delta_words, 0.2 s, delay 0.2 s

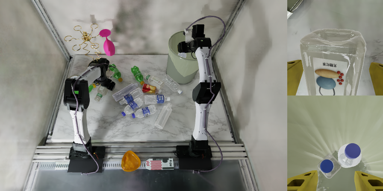R 263 718 766, -15 73 66, 98 2 20, 42. L -261 928 607, -7 98 18, 92 13 -38, 82. Camera 965, 1 87 50, 100 -1 0

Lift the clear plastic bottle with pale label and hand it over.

R right 16 up 59 near 42 tipaway 2 cw 6 tipleft 1 open 1 L left 1 down 9 away 1 cw 1 open 1
